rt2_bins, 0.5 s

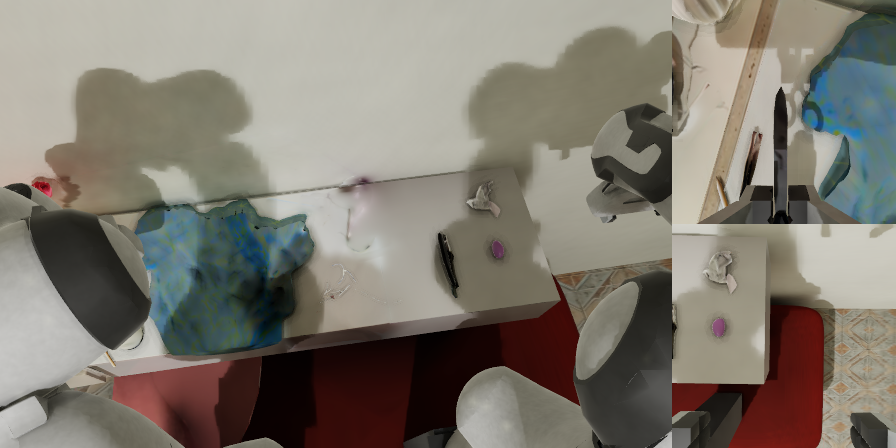R 331 -489 253, -1 0 -100, 1 -100 0, 78. L 404 435 100, 0 0 -100, 28 -96 0, 8. Camera 27 43 947, 45 -6 -89, -14 -99 0

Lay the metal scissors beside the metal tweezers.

0 128 128 128 128 128 128 2 128 128 95 128 128 128 235
